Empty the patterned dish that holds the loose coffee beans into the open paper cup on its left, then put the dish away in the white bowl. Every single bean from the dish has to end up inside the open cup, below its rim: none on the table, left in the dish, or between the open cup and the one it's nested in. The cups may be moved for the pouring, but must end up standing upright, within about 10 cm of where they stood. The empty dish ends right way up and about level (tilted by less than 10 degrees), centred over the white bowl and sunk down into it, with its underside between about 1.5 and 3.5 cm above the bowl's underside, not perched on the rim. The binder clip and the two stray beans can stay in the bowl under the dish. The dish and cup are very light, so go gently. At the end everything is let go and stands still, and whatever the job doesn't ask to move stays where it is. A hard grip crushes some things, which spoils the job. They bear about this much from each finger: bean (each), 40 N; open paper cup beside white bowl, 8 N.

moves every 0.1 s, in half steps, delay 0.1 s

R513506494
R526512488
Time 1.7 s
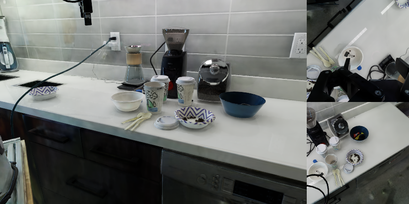C520 R439497445491595529461470587084e365435336

R559524474502502501500
R588536461
R622550445504502500500
R641560438
R650566431503500502494
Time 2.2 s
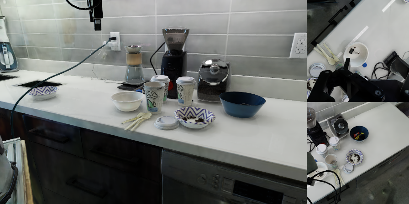C520 R450502439490595531463468587084e368434338

R651568433502500501494
R651568433502500501489
R653564434502500501493
R655562435502500501486
R657562436500500500491
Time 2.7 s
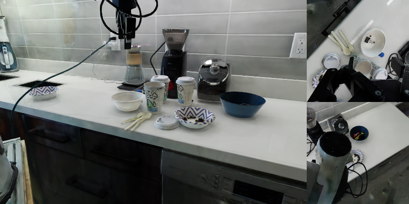C520 R476515425489594533466465587070e381430345

R658566437500500500485
R657568438502500501491
R658572441503500502485
R660574442504500500491
R658580444504500500488
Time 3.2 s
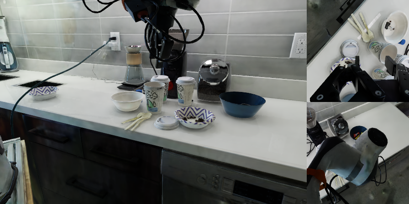C520 R501528412488593534468464588048e401430355

R657584446504500500494
R654592451504500500494
R652598454503500502500
R637606466
R622612475503500502500
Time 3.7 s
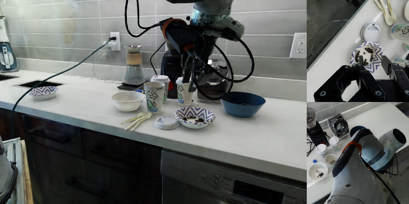C520 R526545400488592536470462587037e424437364

R591602494
R568590505
R545562514506498499500
R531540518
R524514515
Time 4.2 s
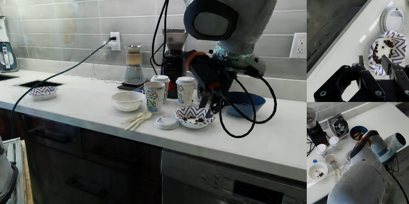C520 R537564399486592537471461587037e441448370

R521500508
R517492506
R517490503
R514492504
R512494503
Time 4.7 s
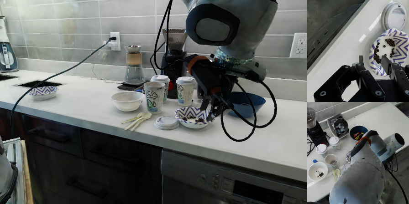C520 R539566400486592537471460587037e443449371

R511494502
R506498502
R503500502
hold
hold
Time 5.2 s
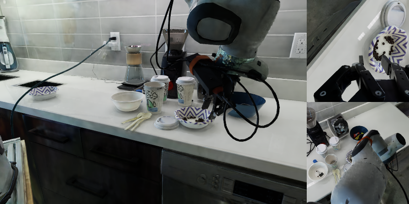C520 R540565400487591539470459586037e443449370

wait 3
R502502504
R504504509
R506514520
R508526529
R505540534
R501546532
R501540524
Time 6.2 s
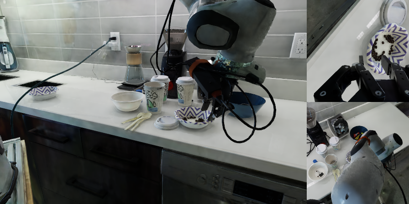C520 R541569404487591539470459586037e445451371

R500534519
R499528516
R500520512
R500516512
R498516511
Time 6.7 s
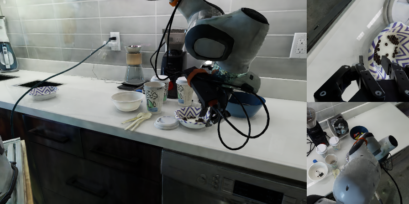C520 R540575407487591539470459586037e447454373

R498514511
R498514511
R499514509
R497512508
R498510506
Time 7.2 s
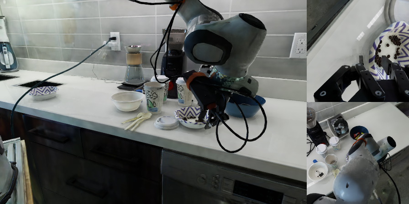C520 R540578408487591539471459586037e448455374

R498506506
R500502504
R500500504
hold
R499498502498500499462
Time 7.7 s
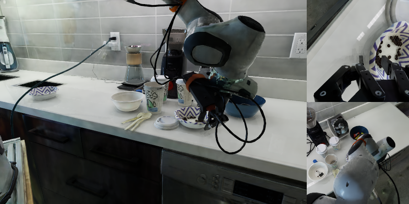C520 R540579409487591539470459586037e448456374

R499500502497500501462
R499500497497502501465
R500500496499502502474
R499500494499502502483
R499500494499502502488
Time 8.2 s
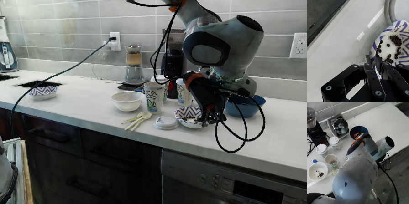C520 R540579409487591539470459586011e448456374

R498500496499502502488
R498500499499502502488
hold
hold
hold
